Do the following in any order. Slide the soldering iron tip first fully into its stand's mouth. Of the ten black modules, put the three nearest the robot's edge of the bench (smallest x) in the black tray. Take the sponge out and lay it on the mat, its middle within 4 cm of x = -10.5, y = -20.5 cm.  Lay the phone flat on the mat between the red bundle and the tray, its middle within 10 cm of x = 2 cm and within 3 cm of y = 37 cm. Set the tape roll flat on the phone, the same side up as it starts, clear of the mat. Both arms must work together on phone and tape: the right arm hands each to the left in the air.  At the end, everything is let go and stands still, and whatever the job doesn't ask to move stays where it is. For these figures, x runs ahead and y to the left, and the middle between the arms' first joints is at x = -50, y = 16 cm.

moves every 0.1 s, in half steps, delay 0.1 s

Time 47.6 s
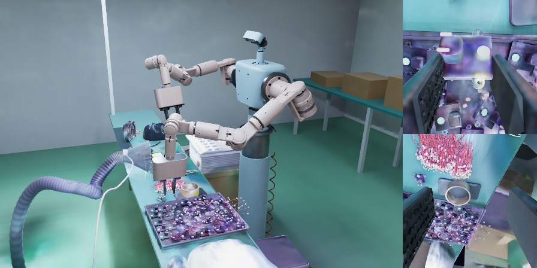C520 R467648685518595475581501559055e478604761 L466704603493598518593500536034e541630592

L510516461e506498489
L505506485e503500495
hold
hold
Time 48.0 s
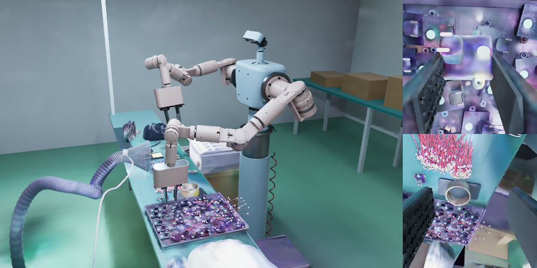C520 R467648685518595475581501559055e478604761 L468707596494598517593499536034e542630589

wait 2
R496502501500498502500e497502503
R481514510499494506500e491512512
R462530525497486512500e482524527
R447548538498478518500e475536542
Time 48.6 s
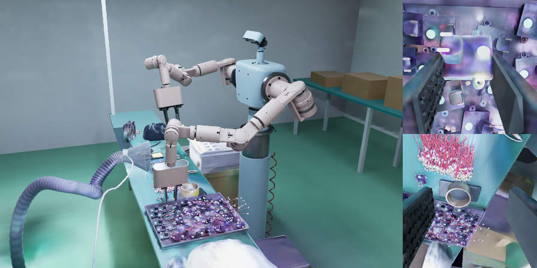C520 R464650687516596475578503562055e477605763 L468707595494598517593499536034e542630589

R438564550499472522500e470544553
R437578564501466525500e470552565
R440590577505460524500e469558575
R450602589509454524500e474558582
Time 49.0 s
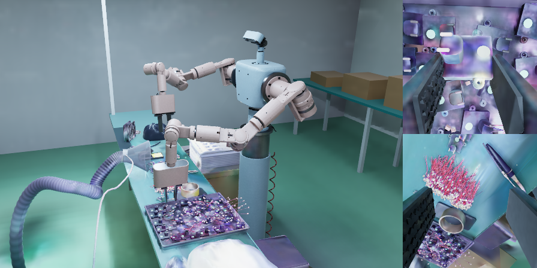C520 R452664698505597477558515580055e471615775 L468707595494598517593499536034e542630589

R462610598511450523500e478562593
R479616606513446517500e485560597
R498618612515444514500e491558600
R516614614516444510500e497552598
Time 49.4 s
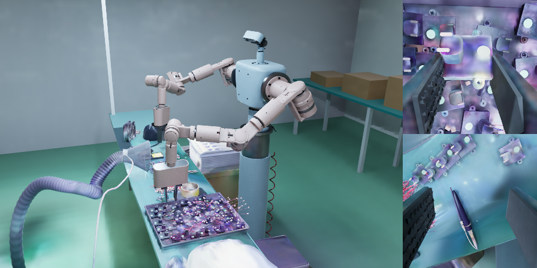C520 R446686718497599486518515597055e467627793 L468707595494598517593499536034e542630589

R529606613515446505500e502544595
R538596606514450501500e508538588
R544584598513456499500e510530576
R544568581511464498500e509522563
